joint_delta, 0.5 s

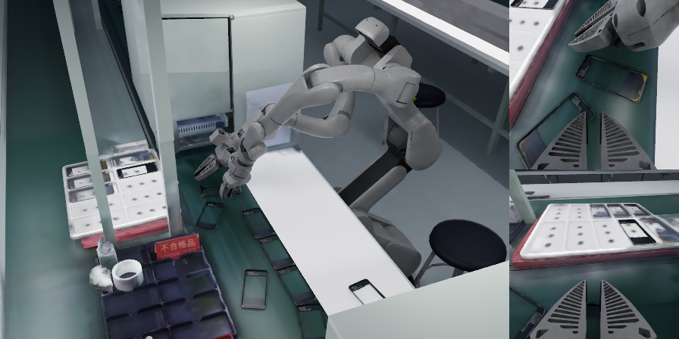R joints -51 25 1 -118 -37 -63 13, 618 -204 71, 76 -9 -64, -11 -99 0, 23. L joints -61 3 153 -87 -106 7 -12, 547 -55 57, 18 -41 -90, -96 -26 -8, 23. Camera 990 1484 1273, -28 -78 -56, -94 34 0

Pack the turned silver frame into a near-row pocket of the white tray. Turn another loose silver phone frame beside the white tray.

R291506356423634595272501 L603464533797826327198501
